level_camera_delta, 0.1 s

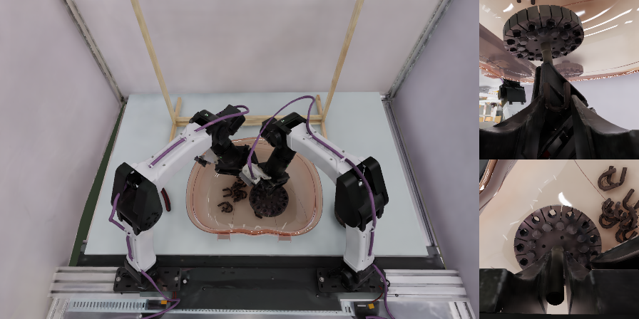R 56 835 397, -43 80 -43, -64 7 76, 15. L 16 786 433, 41 91 -11, 30 -2 95, 30. Camera 976, -3 85 52, 100 4 0

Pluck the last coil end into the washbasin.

R495487502501500506485 L492524497495500508470
